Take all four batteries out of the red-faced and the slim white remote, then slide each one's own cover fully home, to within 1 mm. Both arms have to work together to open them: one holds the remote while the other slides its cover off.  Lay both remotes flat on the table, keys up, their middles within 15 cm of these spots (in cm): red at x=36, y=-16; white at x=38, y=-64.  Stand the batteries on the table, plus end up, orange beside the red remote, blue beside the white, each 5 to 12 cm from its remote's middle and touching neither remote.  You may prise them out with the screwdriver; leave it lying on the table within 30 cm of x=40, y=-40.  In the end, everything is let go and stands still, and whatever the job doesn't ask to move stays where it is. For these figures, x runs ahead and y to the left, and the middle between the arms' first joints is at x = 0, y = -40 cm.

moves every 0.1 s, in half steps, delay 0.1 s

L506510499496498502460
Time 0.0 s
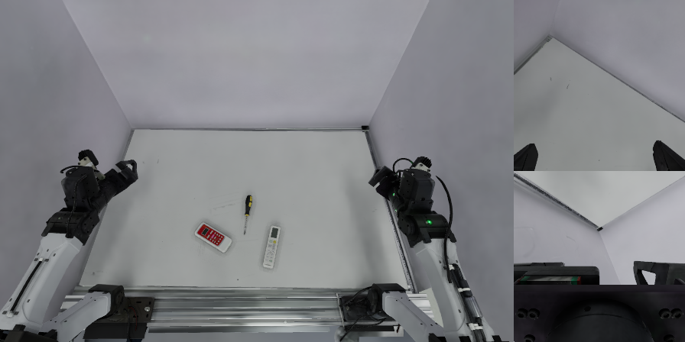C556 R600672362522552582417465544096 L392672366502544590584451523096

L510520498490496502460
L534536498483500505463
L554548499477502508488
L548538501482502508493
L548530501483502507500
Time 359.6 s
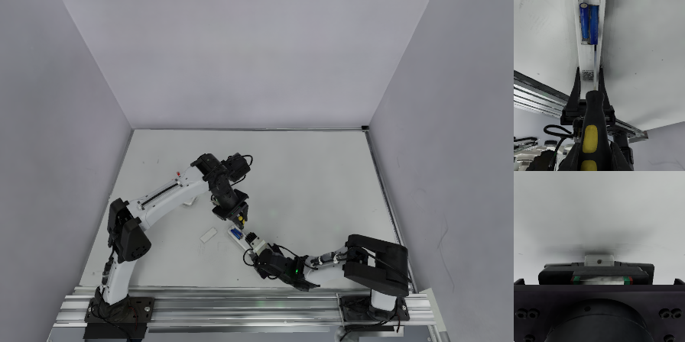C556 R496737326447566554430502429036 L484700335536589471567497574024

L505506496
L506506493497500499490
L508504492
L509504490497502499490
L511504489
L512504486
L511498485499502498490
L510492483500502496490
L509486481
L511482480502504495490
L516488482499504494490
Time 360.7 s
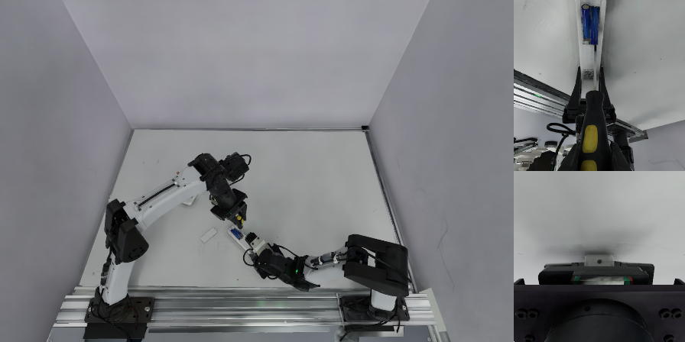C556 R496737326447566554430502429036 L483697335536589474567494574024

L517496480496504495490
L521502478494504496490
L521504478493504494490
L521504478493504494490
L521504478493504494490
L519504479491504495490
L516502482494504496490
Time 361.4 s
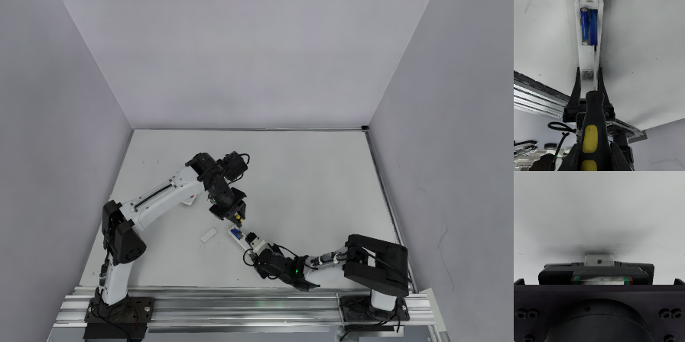C556 R496737326447566554430502429036 L483697335536590475567494574024

L516500487493502494490
L514500487493502494490
L513500490493500494490
L512500493493500494490
L512498493493500494490
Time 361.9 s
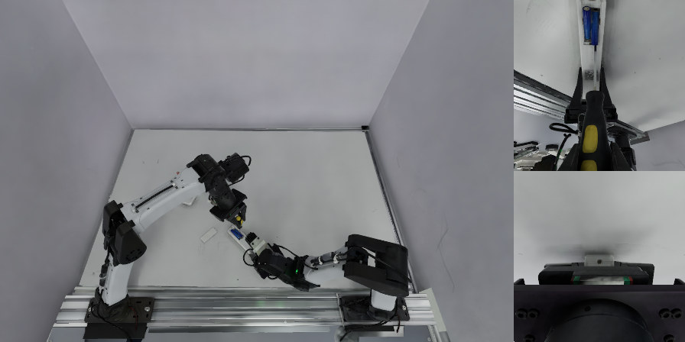C556 R496737326447566554430502429036 L483697334535590475568494573024

L510498493496502495490
L508500494
L506500498
hold
hold
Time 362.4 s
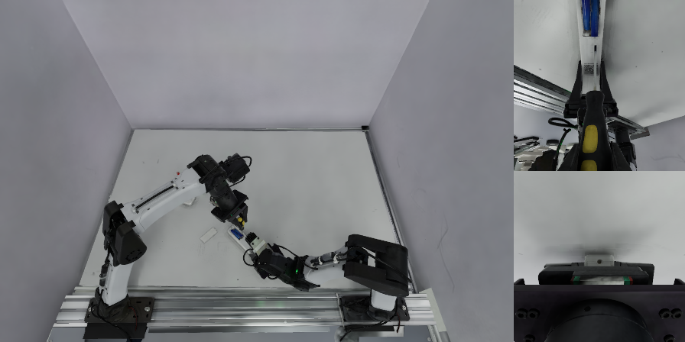C556 R496737326447566554430502429036 L484697333537589473568494573024

L500502504
L500502504
hold
L500496504
L499496503
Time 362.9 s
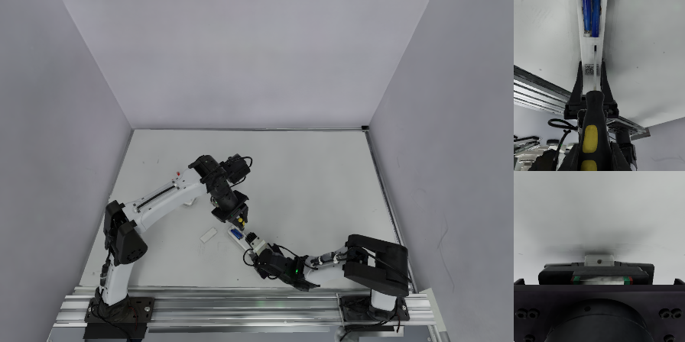C556 R496737326447566554430502429036 L485697333537589472568495573024

L499496503
L499496503
L499490503
L499486503505500496490
L495478509511504495490
L491476510517508495490
L486476523532516493490
L484476535544524492490
L478482544554530494490
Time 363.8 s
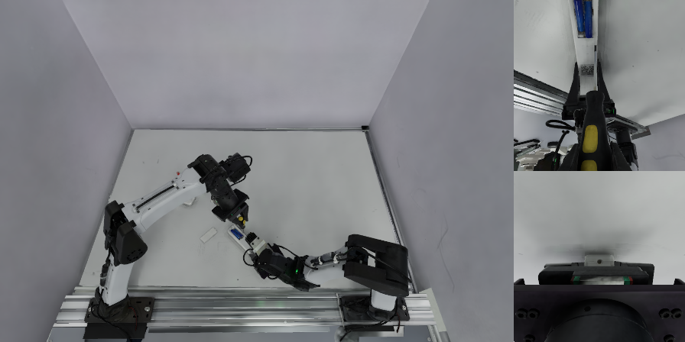C556 R496737326447566554430502429036 L485697335538590477571488569024

L475490548558532497490
L474502552559534501490
L474510557558536504490
L476512560560536503490
L477510562560536503490
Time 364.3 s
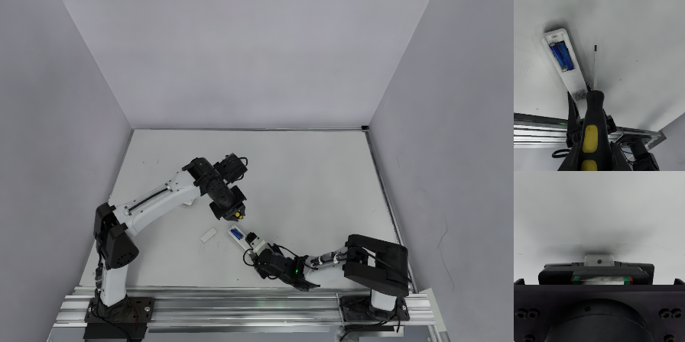C556 R496737326447566554430502429036 L482700341535593493583472549024

R497502499500498500526 L477506564562536502490
R497502499500498500526 L481500567564534501490
R503500497499498498525 L483500568565534500490
R499494494498496501500 L483500568565534500490
R512488486497498497500 L483498568565534500490
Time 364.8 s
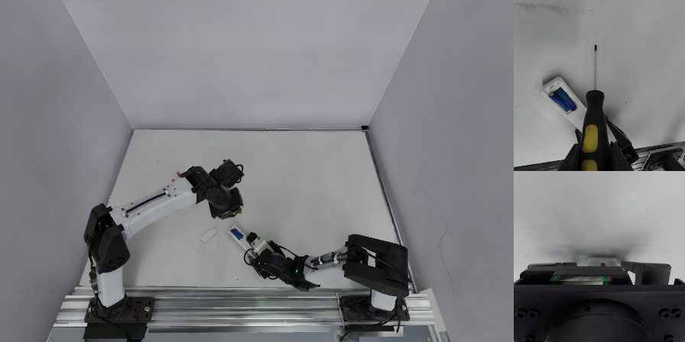C556 R497738327450567555429504430060 L478707348533594511591465521024

R524482479496498495500 L484496570565534500490
R534466472498500494500 L486492569568534501490
R534448468 L487488566568534501490
R531434480502504504500 L487486566570534501490
R524420501505510511500 L487482566570532501490
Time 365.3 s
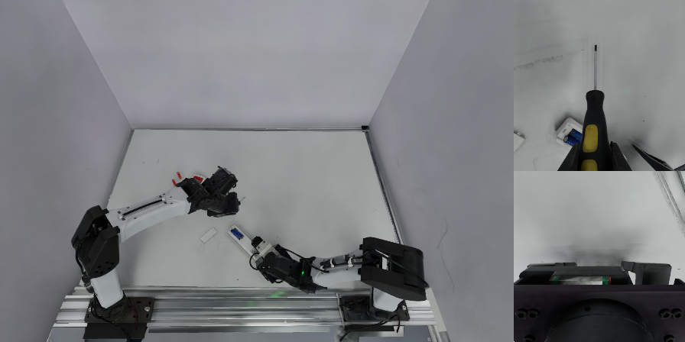C556 R507737320457575550431509428060 L475713355535589529593466492024

R522412536509520520500 L486480569569530499490
R524412561511528526500 L488476568567530500490
R517424565512528528500 L493468560558524497490
R522432578513532525500 L495466554555520496490
R524434581515532526500 L496464552552520495490
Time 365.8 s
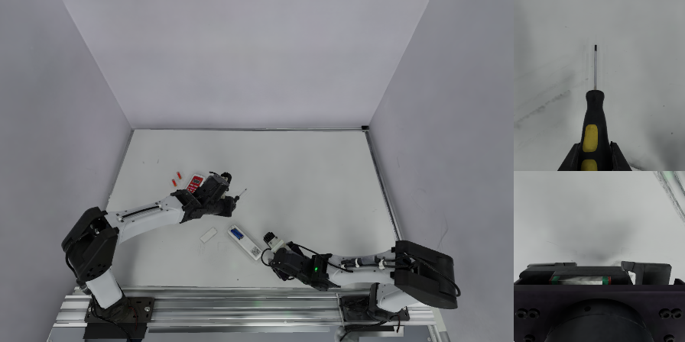C556 R517732324463577552425509434060 L472718362541581543590472467024

R531432589515536526500 L493468549553520497490
R517432575516528528500 L492464543544514496490
R516432574518528527500 L494464542544514496490
R522434573519530524500 L493464540544514496490
R537434582519534524500 L489472541547516497490
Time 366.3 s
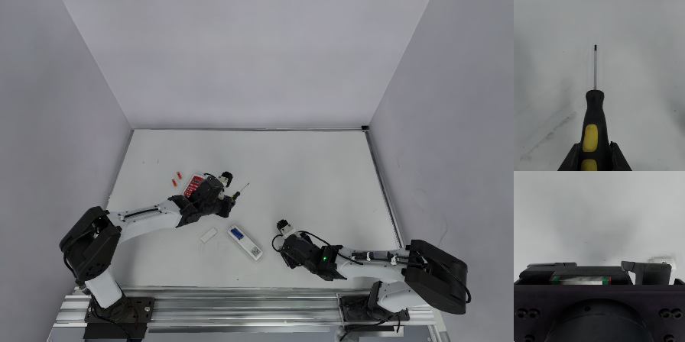C556 R527730333472577557416509446060 L472719366546573551585480452024

R524434572519530524500 L489470535540512498490
R527432573521530524500 L491472534540514496490
R531434574523530523500 L494474533540514496490
R547432584523536523500 L490484533542516497490
R531434574523530523500 L492486527536512498490
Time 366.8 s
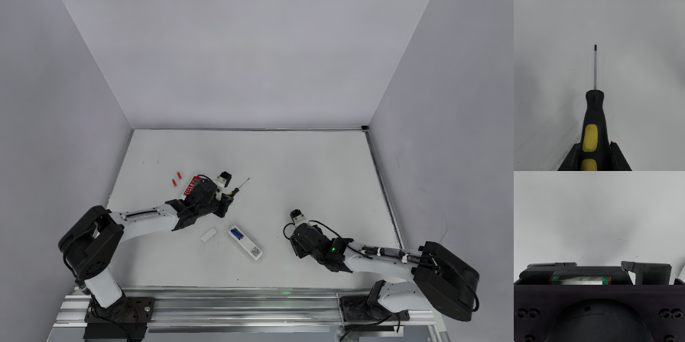C556 R539728341482577561408510461060 L469720371549565558581489443024

R531434574525528522500 L491492524532512499490
R534436575526528519500 L490502522529510501490
R551434585526534519500 L484512520529510501490
R534434575526528519500 L486510517522508501490
R535434572527526517500 L487512514519506498490
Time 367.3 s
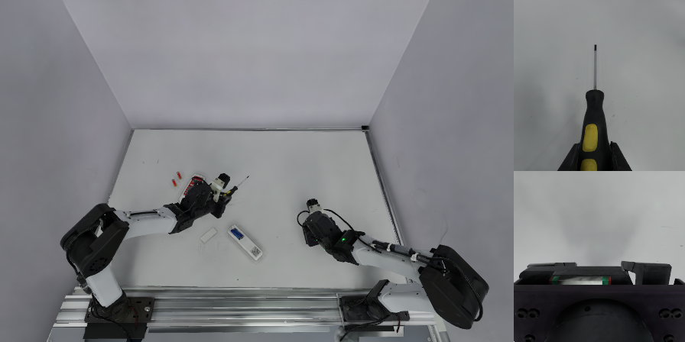C556 R552727349494577563403509479060 L467724373552560561578497437024

R538432573527526517500 L488510512516504497490
R553430584529532516500 L487516510514502498490
R537428578529526516500 L485516506511500500490
R535426576530524515500 L487514505509500501490
R538422579532526514500 L489512505508498499490
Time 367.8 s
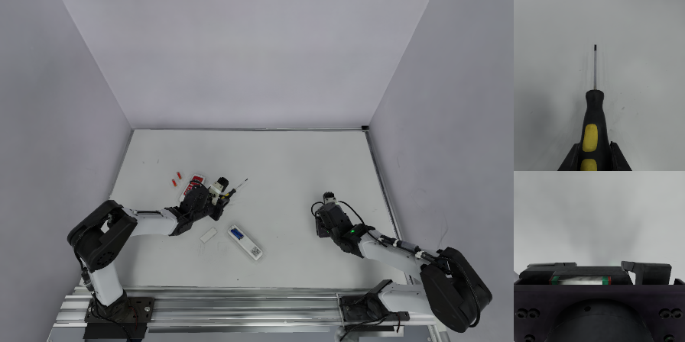C556 R563727353504578562401510494060 L465728374552559561576500436024

R557418589534532514500 L486518504506498499490
R540416583535524516500 L486518504
R541414580536524513500 L486516504
R547414575535524511500 L489510505506498498490
R563410577537530510500 L491510504506498498490
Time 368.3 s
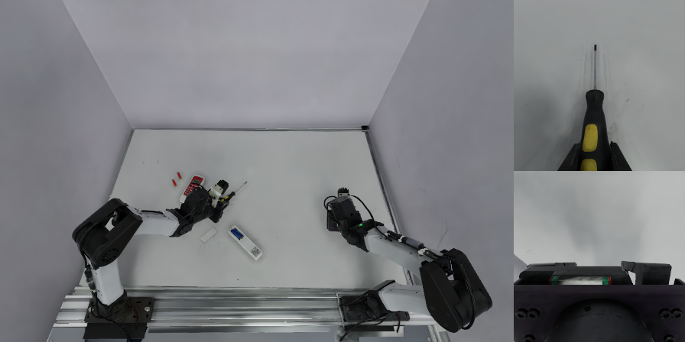C556 R576726357515578560401511511060 L465732373551561561577500436024

R547412574537524510500 L491508504506498498490
R551410568539524510500 L491508504506498498490
R556410561538524508500 L490506502507498497490
R577408558540532507500 L490508502507498497490
R557410558539524505500 L491504504507498497490
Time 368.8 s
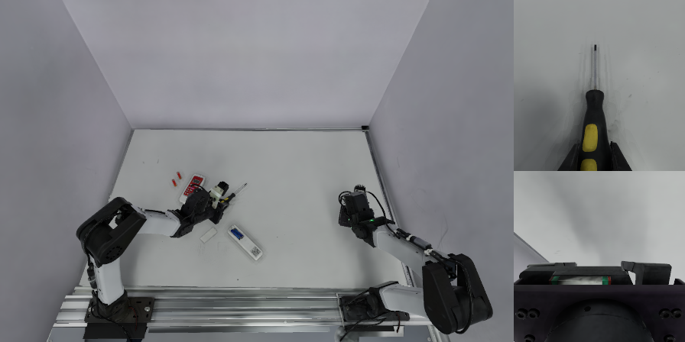C556 R590724358525578557405510528061 L464735373551561560577499436024

R558410554539524505500 L493504503507498497490
R562408549540524502500 L493502505507498497490
R559408551540524502500 L493502505507498497490
R550410550542520502500 L491502504507498497517
R536416550539514501500 L490504502506498498517
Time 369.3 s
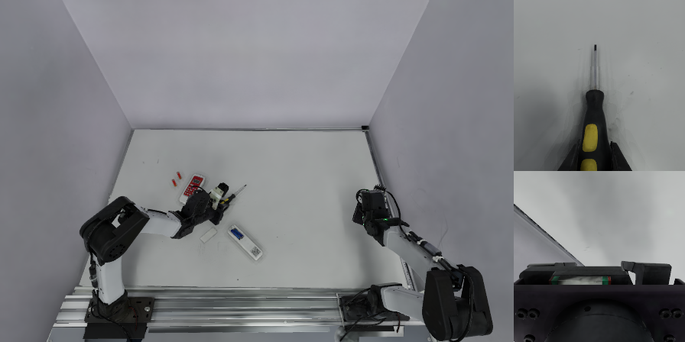C556 R601721357533577555410509542061 L464737373551561561577499436024

R526420552539510499500 L490504502506498499516
R518422553537508500500 L490502502506498499500
R510426554537504500500 L490500502506498499500
R508426553536504498500 L489498500
R508426555536504498500 L484494494503498501500
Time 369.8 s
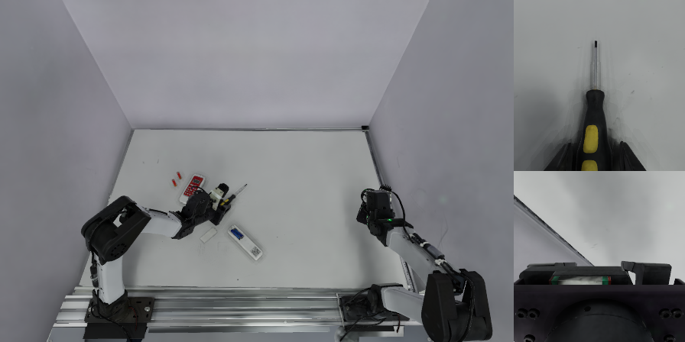C556 R603721356535576555411509545061 L464737373551561561577499436040

R508426555537504500500 L479492487500498504500
R508428553536504498500 L478470483
R507436551532504499500 L474456481
R505452542525502498500 L478452483
R504470529517502499500 L483446492502498499500
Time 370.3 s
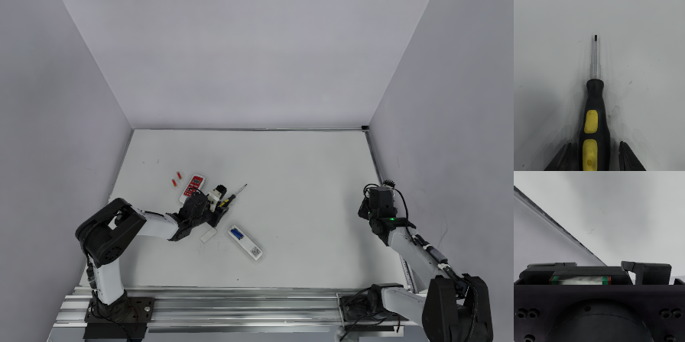C556 R604714361535570562411504546061 L462734370551561560577500436040

R503484518513502499500 L485456491502498499500
R502492510506500499500 L483466490
R501498506 L485468491503498501500
R498502501 L488468492
R499506498 L489470494
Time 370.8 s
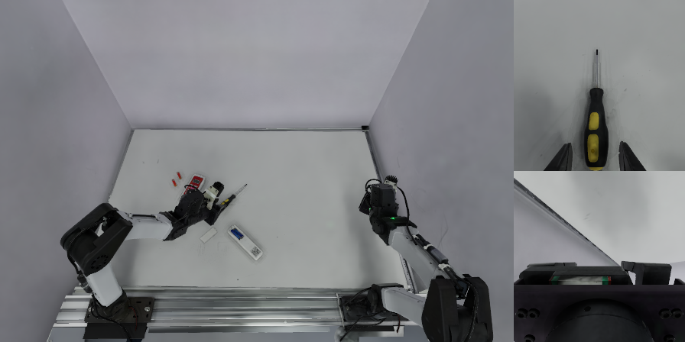C556 R604711364536566566412501547061 L461728370551560561577500436040

R498506496 L489472494
R498506496 L489470494
R498506496 L491470493502498499500
R498506496 L491474493
R498506496 L491480495
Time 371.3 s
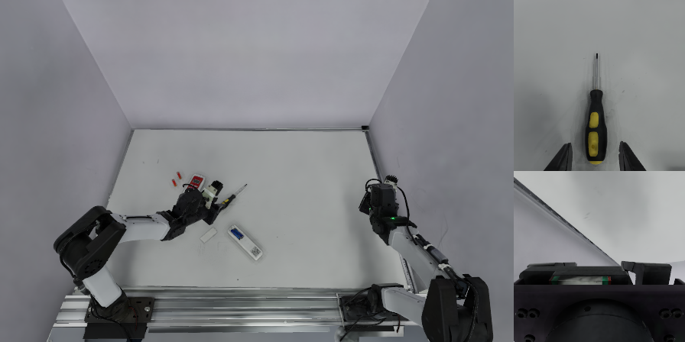C556 R604711364536566566412501547061 L461725369552560562577500436040

R498506496 L491486495
R498506496 L491490495
R498506496 L492488497
R498506496 L492488497
R498506496 L493488499
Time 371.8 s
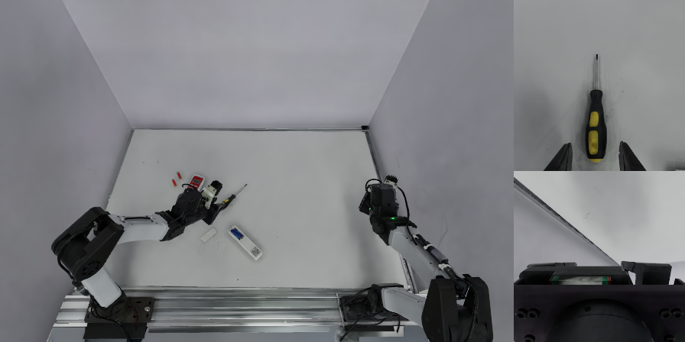C556 R604711364536566566412501547061 L460725369551560561577500436040

R498506496 L496490500
R498506496 L496496502
R499504498
R497504499 L498504501
R497504499
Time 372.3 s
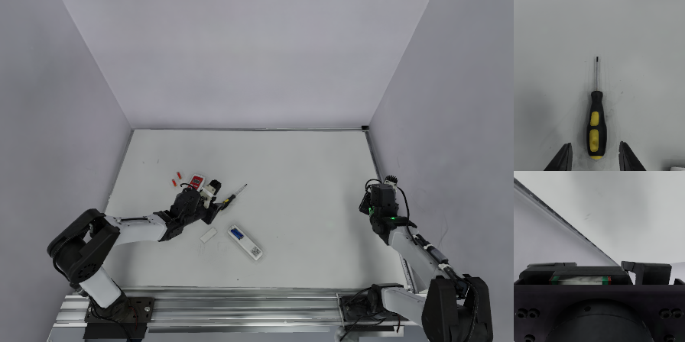C556 R604711363536566566412502547061 L460723368552559562577500436040

hold
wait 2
L502502499498496501477
L501502497496494500477
L498510490485482500485
L496514484474472500500
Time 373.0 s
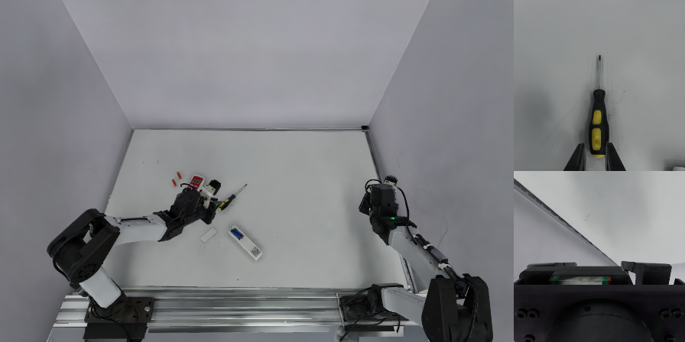C556 R604711363536567565412502547061 L459724368549561562579499438018

L500514478467464499500
L506504478466460497500
L508494479467454494500
L508492477465452495500
L509492475465452495500
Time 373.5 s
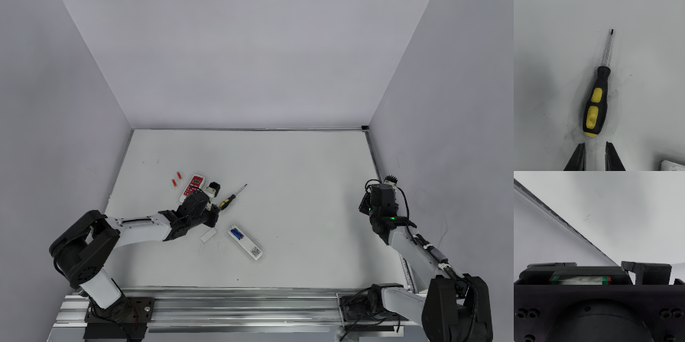C556 R604711363536567565412502547061 L459728363536574558590489458018

L512492471465452495500
L511496469464452496500
L511504465462452497500
L511510465461452499500
L510516463458452503500
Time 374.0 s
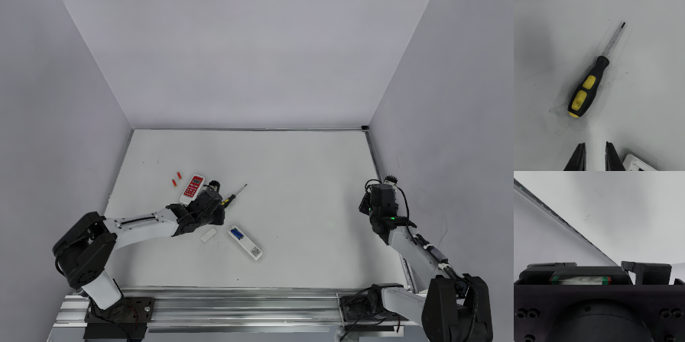C556 R604711363536567565412502547061 L463725358526582551596478485018

L509516459456452504500
L509512459456454504500
L510508457458454503500
L513508453456456504500
L516506452457458501500
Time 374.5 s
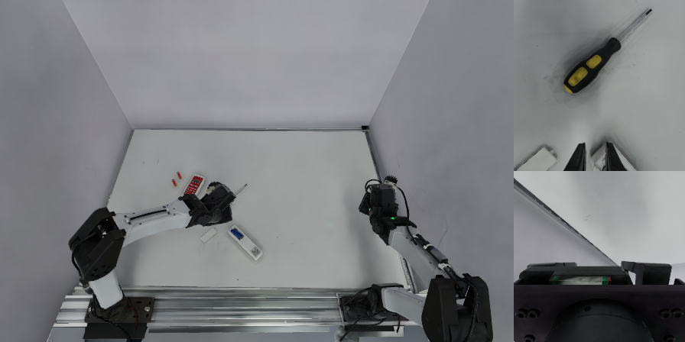C556 R604711363536567565412502547061 L466724354516591538596477516018

L519506453457460501500
L519506453456460499500
L522506454458460498500
L522510454458462498500
L521514452458462498500
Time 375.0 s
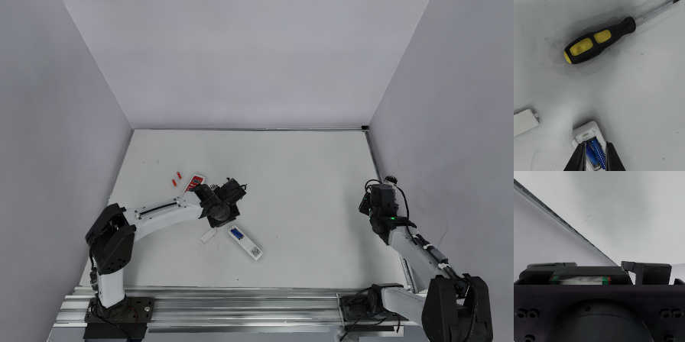C556 R604711363536567565412502547061 L471722349512597523588479542018

L520518455459464500500
L519522457461468501500
L514520461468474501500
L512520462470478502500
L511518465470478502500
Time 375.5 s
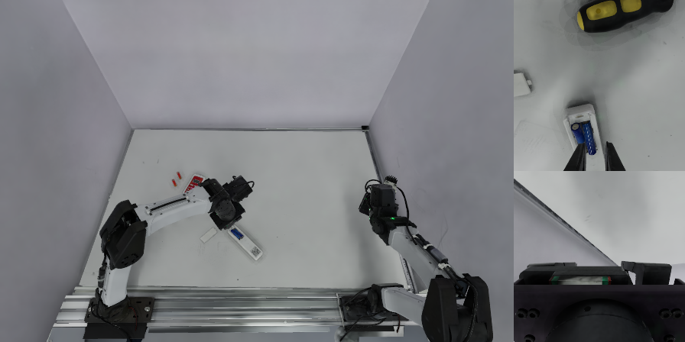C556 R604711363536567565412502547061 L474724346512599509578485560018

L513514470475482502500
L510516472477484501500
L505516472479488502500
L503512477484492503500
L502510480486494504500
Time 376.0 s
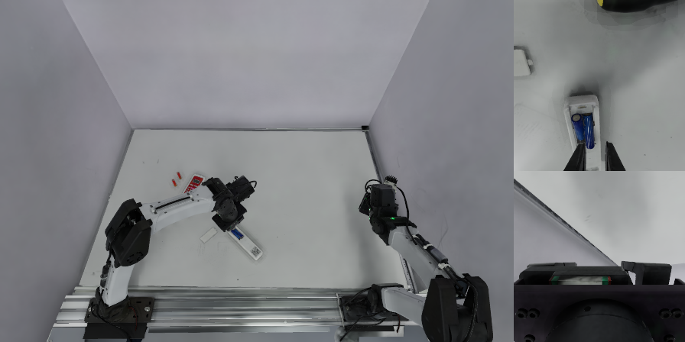C556 R604712363536567565412502547061 L477725344513599503572489568018

L502510484489496505500
L502508484489498505500
L503508486489500505500
L501508487491500504500
L499506487493500503500
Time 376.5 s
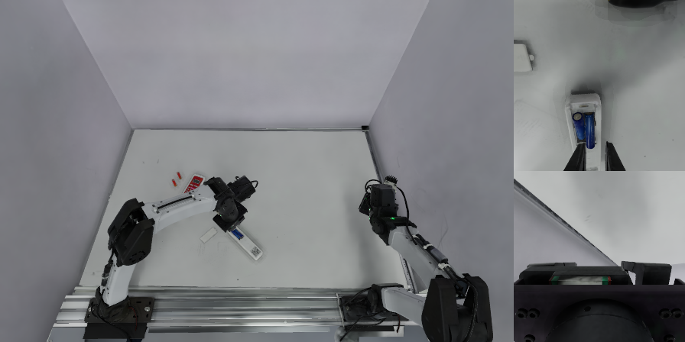C556 R604712363536567565412502547061 L477726343512599500571492570018

L498502490
L500498496
hold
hold
hold
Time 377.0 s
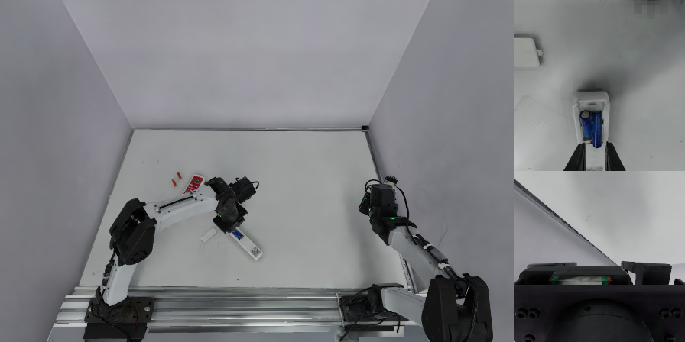C556 R604712363536567565412502547061 L477726342511599497571494570018

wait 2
L498506501
L496512500501500502500
L496512500
L493518499497498503500
L490524498
L490528496495498504500
L488528497496498506500
L488526497496498506500
L486528497496498506500
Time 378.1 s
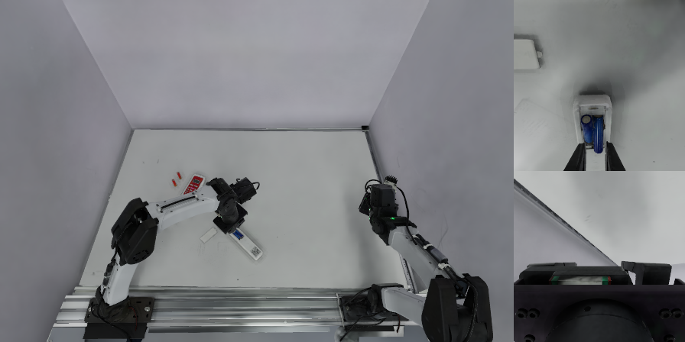C556 R604712363536567565412502547061 L476728341509600496571496570018

L485528496496498506500
L486524497495498504500
L486524497495498504500
L486526497496498506500
L487524495498498505500
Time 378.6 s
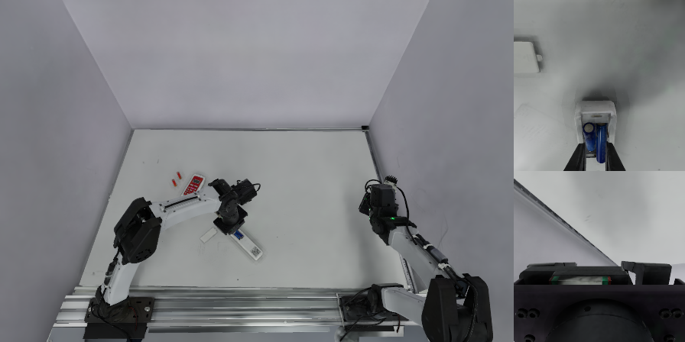C556 R604712363536567565412502547061 L476730341507600495571499570018

L488522497
L488516497
L488516497
L488516497
L488514497
L490510498
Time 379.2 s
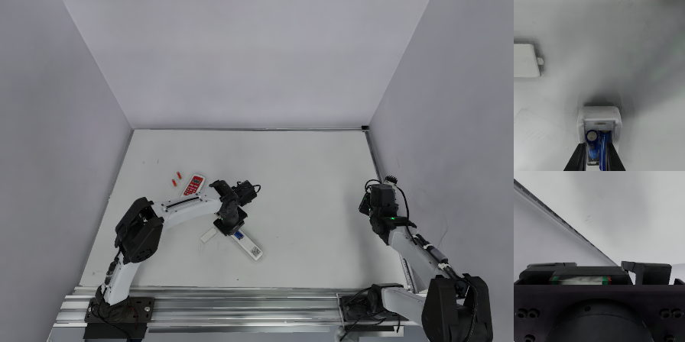C556 R604712363536567565412502547061 L475732340506600493571500570018

L496504502
hold
hold
hold
L500498500500500500489
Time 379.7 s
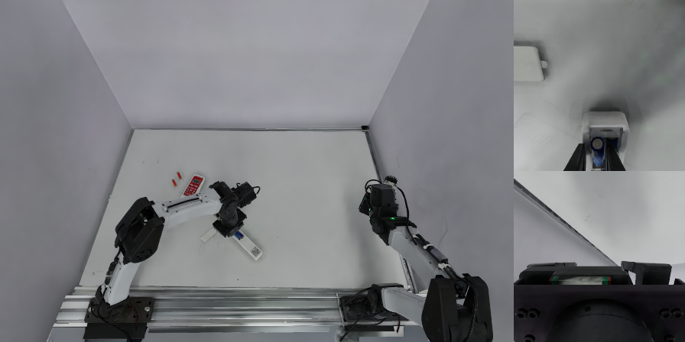C556 R604711363536567565412502547061 L475733340506600493571501571018

L500498500500500500489
L500498500500500500494
hold
hold
hold
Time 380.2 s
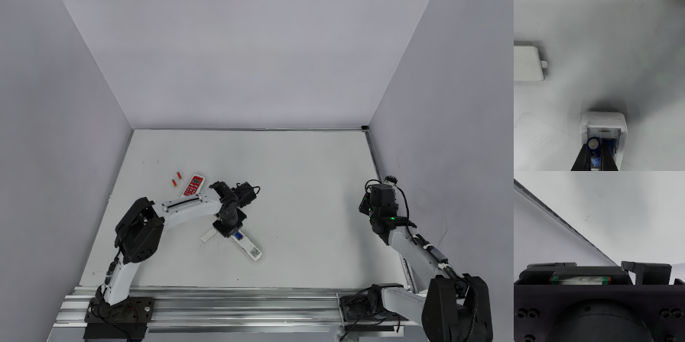C556 R604711363536567565412502547061 L475733340506600493571501571009

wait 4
L495492498496500502500
L491486493495500504500
L489470494496502506500
L489456494496502506500
L499440509504508500500
L509434520512514497500
L519438535523524492500
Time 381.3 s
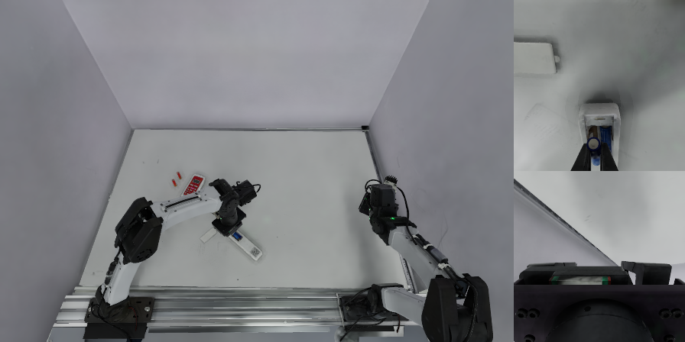C556 R604711363536567565412502547061 L474729340504600492571503570009

L528440551535532490500
L536446559543538488500
L544446568548542486500
L556442574554544484500
L560440574556546485500
